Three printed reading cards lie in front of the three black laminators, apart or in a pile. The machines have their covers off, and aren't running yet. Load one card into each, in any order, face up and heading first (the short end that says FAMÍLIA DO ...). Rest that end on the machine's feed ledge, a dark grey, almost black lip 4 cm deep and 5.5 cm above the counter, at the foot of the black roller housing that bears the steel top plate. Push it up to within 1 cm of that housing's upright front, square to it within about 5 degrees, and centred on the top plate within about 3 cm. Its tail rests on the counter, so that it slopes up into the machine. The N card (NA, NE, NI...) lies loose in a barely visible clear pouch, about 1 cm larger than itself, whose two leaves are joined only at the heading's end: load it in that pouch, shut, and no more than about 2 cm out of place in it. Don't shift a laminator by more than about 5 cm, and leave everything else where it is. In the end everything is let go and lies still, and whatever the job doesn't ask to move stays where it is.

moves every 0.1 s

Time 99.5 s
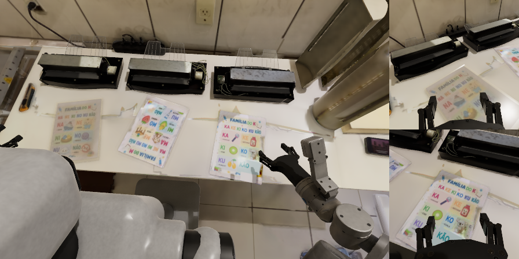C568 R558643289475558578595500530073e535635175 L343644303544529585589503454072e354629177

R501501502500501500500e500501501
R506505508501503501500e499506504
R510510515503506503500e499512509
R515516522503510505500e497517513
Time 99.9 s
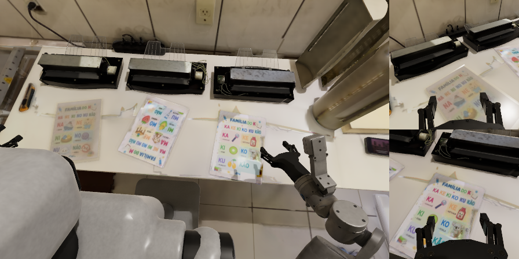C568 R561646293480555581597502523073e535639177 L343644303544529585589503454072e354629177

R516523528503512506500e497521518
R516528534503513506500e497524522
R513533539501513506500e497526527
R508536543500512506500e497527532
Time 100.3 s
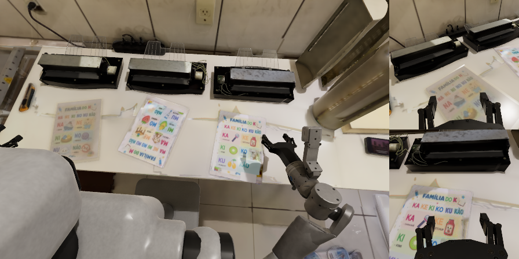C568 R569658307492553585600508504073e534648187 L343644303544529585589503454072e354629177

R502538546499512505500e495527535
R496539547498511504500e495525537
R488537548497508503500e495522540
R483534547495507501500e496520541
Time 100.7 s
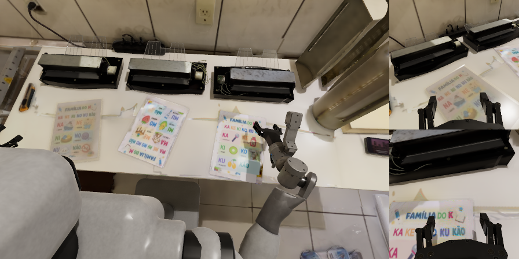C568 R568674325504557582598512487073e532657201 L343644303544529585589503454072e354629177

R479528546495505499500e496516541
R476521543495503498500e496513540
R477516539495503496500e496510537
R479509534496502495500e497507532
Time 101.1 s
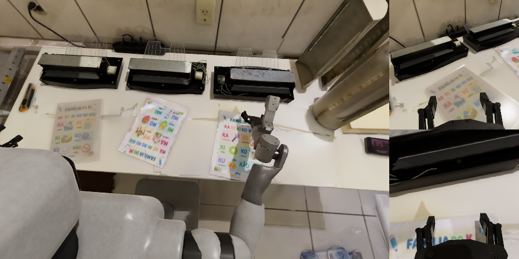C568 R560683341513563577598505480073e530662216 L343644303544529585589503454072e354629177

R480505527497500496500e497504526
R485502520498500496500e498503520
R491501512e498501512
R496501505e499501505
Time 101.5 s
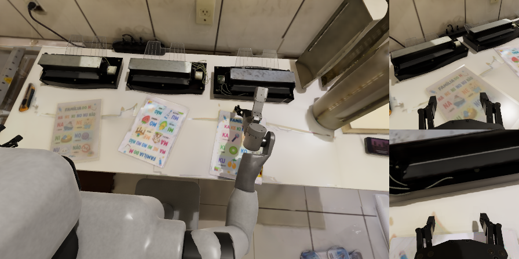C568 R556684348516564575598500479073e530663223 L343644303544529585589503454072e354629177

hold
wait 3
R499501500
R500502500
R500503500
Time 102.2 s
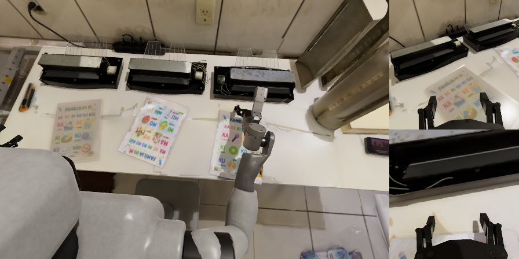C568 R556685348516564575598500479073e529663223 L343644303544529585589503454072e354629177

R500504500
R500504499
R500504499e507497497
R500504499e508496497
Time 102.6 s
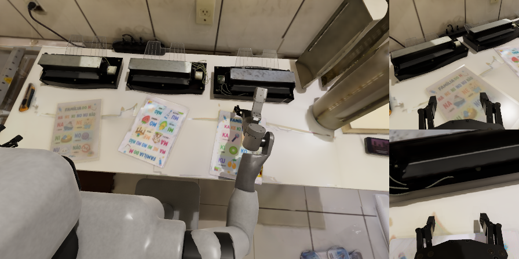C568 R555686348516564575598501479073e530663222 L343644303544529585589503454072e354629177

R501504499
R500504499
R500504499
R500504499
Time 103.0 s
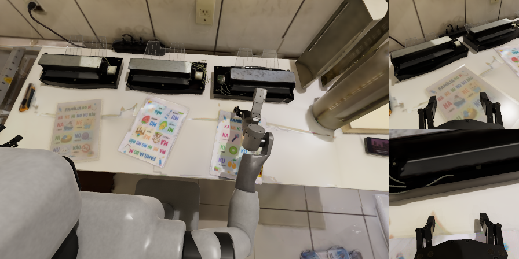C568 R555687348516564575598500479073e531662222 L343644303544529585589503454072e354629177

R500504499e507496498
R500504499e508496497
R501504499
R500504499
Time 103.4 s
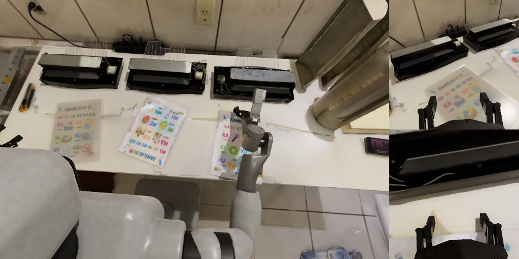C568 R555688348516564575598500479073e533662221 L343644303544529585589503454072e354629177

R501504499
R501504499
R500504499
R500504499e508496498
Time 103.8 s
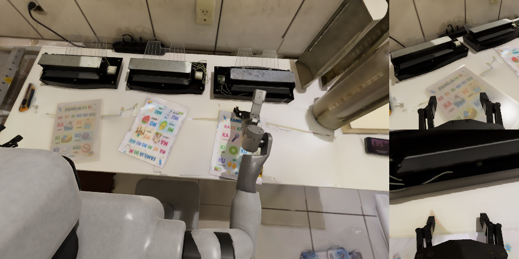C568 R555689348516564575598501479073e533661220 L343644303544529585589503454072e354629177

R500504499e509495498
R501504499
R500504499
R501504499
